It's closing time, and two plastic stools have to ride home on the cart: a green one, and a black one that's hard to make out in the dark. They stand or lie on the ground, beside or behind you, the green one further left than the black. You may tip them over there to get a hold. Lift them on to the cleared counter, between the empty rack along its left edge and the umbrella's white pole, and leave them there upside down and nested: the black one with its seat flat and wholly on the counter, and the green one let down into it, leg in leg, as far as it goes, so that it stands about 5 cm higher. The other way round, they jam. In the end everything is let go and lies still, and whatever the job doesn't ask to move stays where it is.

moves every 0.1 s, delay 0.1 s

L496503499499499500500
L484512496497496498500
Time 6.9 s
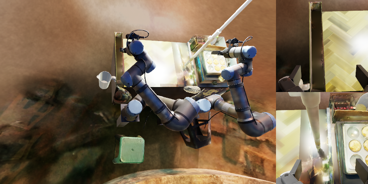C570 R714748414496587549600501505087 L538754401500589546600498503088

L467526491493493496500
L451540482489489493500
L440551472486486491500
L433560459484482488500
L431567447483481484500
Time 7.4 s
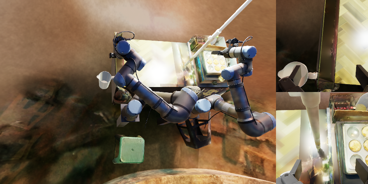C570 R714748414496587549600501505087 L519769394502595533598491519088

L436571433483480481500
L445572422484479478500
L458571413486479476500
L473568409488479473500
L489563408491480472500
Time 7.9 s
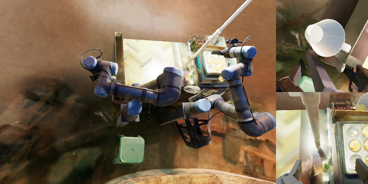C570 R714748414496587549600501505087 L492800361526596512580472553088

L504556413495480472500
L516548420499481472500
L525540430502483473500
L531532441504485475500
L533525452506486479500
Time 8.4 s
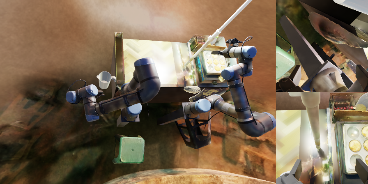C570 R714748414496587549600501505087 L496823324561577519543448574088

L532519463507488482500
L527514473507490486500
L521509482505493489500
L513505490503495494500
L506502496502498497500
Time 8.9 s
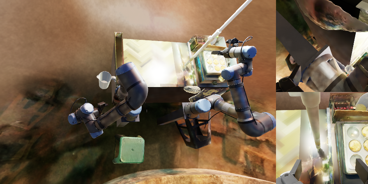C570 R714748414496587549600501505087 L507831309573558536516435574088

L502500500
hold
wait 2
L499501497
L496503489500497500500
L493506476500494500500
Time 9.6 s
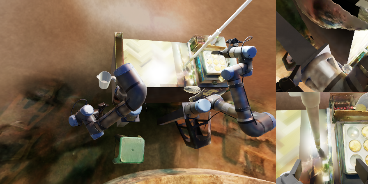C570 R714748414496587549600501505087 L508831308573557538514433573088

L491510462501490500500
L492514449501488500500
L495518438501485500500
L502522429501483500500
L511525422502481500500
